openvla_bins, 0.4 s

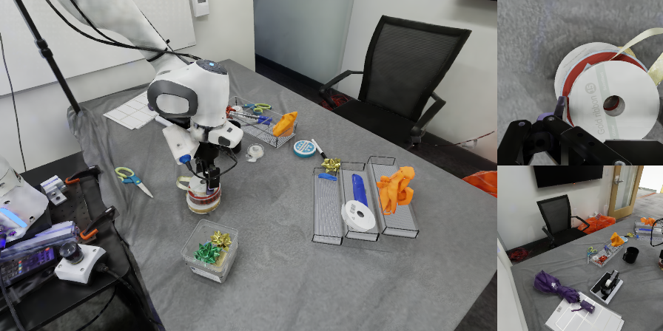R -130 53 789, -15 79 60, -43 -60 68, 88. Camera 624, -4 -74 -67

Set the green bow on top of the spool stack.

132 129 88 132 129 118 255
